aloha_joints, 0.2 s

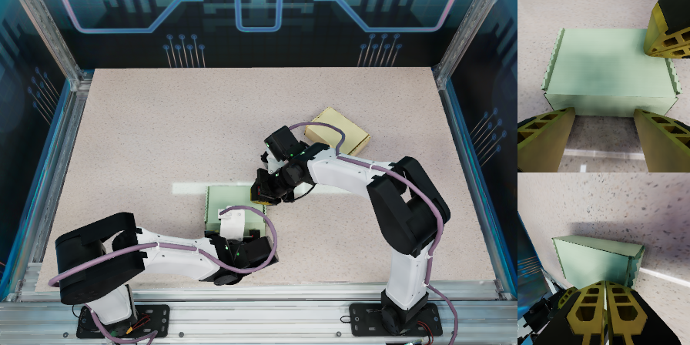R joints 37 108 69 -28 -27 42, 282 7 52, -2 57 -82, 2 -82 -57, 0. L joints -71 95 41 -19 -43 -65, 200 64 27, 71 2 -70, 2 -100 -1, 76. Camera -163 7 951, 50 -1 -86, -1 -100 0
[-1.244, 1.665, 0.716, -0.333, -0.742, -1.143, 0.81, 0.649, 1.890, 1.202, -0.497, -0.474, 0.726, 0.00]

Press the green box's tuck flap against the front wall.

[-1.233, 1.667, 0.711, -0.333, -0.730, -1.144, 0.82, 0.654, 1.903, 1.209, -0.503, -0.466, 0.735, 0.00]
